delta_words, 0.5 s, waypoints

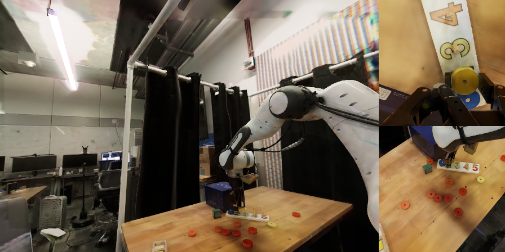R 248 334 891, 0 100 0, -66 0 -75, 35. Camera 379, 1 -14 99, 100 5 0

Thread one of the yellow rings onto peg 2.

R away 1 tipaway 0 close 35
